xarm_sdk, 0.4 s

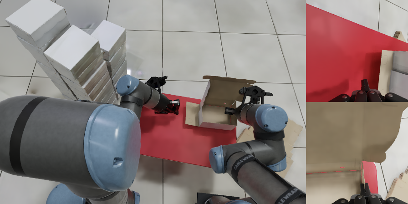R 410 -311 73, 45 -2 -89, -5 -100 0, 3. L 394 -65 42, 9 -63 -77, 10 -76 64, 0. Camera 25 16 886, 43 3 -90, 11 -99 2
right.set_servo_cartesian([410.3, -310.8, 73.4, 179.9, -26.8, -2.8])
right.set_gripper_position(28)
left.set_servo_cartesian([394.4, -65.3, 41.6, 140.2, 0.1, 7.8])
left.set_gripper_position(1)

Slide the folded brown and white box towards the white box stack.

right.set_servo_cartesian([410.6, -310.6, 75.1, 180.0, -26.8, -2.9])
right.set_gripper_position(0)
left.set_servo_cartesian([394.4, -65.3, 41.5, 140.1, 0.1, 7.8])
left.set_gripper_position(0)
